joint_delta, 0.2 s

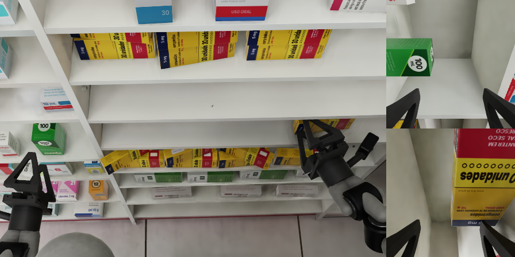R joints 26 42 -15 -99 106 6 -30, 400 -171 -89, 91 39 -9, -9 -4 -100, 67. L joints 40 38 16 -92 112 20 -42, 340 369 -89, 100 -9 1, -1 1 100, 70. Camera 16 70 810, 40 -1 -92, -3 -100 0

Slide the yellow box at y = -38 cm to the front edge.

R486490496510500503514501 L500503502500501501504499
